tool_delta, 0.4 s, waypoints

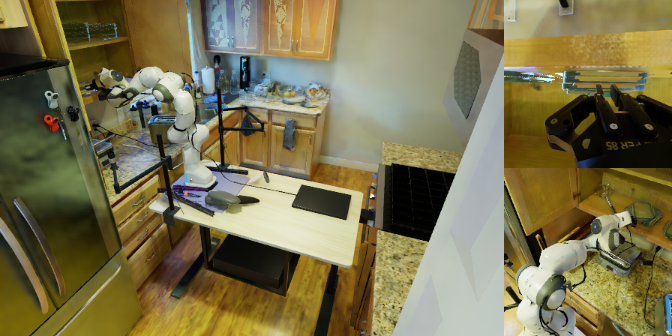R -1063 540 1964, -80 35 48, -51 0 -86, 15. Camera 1090, 0 50 86, 100 0 0

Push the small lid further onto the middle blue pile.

R499508500498498499501
